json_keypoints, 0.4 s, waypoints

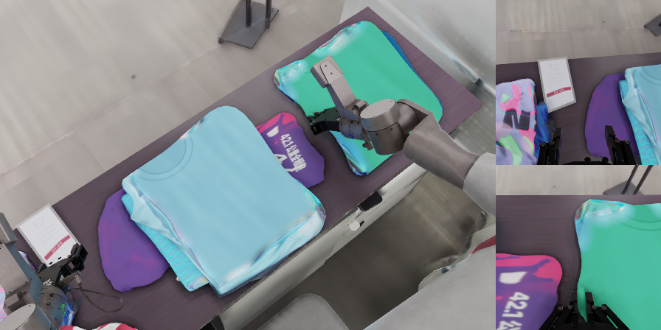R 473 -400 25, 65 -2 -76, -3 -100 0, 9. L 466 194 171, 62 -18 -76, -12 -98 14, 56. Camera 125 59 943, 34 -26 -90, -61 -79 0
{"right": {"points": [395.4, -397.6, 116.3, 473.6, -385.2, 25.0, 472.6, -414.3, 24.9]}, "left": {"points": [391.5, 216.2, 262.7, 461.2, 156.9, 176.3, 470.4, 231.4, 165.8]}}

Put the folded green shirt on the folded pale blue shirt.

{"right": {"points": [390.3, -376.8, 153.3, 467.2, -368.4, 61.1, 466.8, -388.4, 61.0]}, "left": {"points": [391.3, 216.1, 262.6, 461.1, 156.9, 176.2, 470.2, 231.4, 165.8]}}
